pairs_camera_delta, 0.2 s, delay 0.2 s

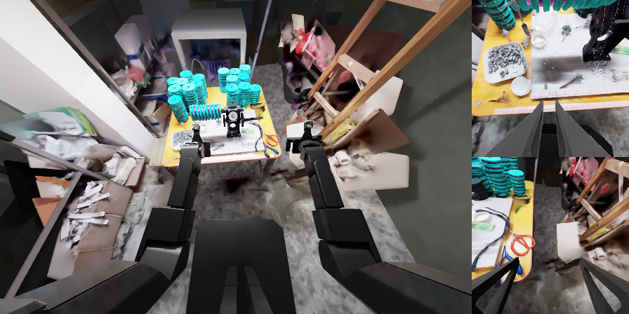R 303 -87 635, 11 -47 88, 99 -5 -15, 99. L -161 -45 643, -2 -17 98, 100 -4 1, 19. Base. Camera 648, 0 -50 -87

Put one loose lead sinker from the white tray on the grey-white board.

done
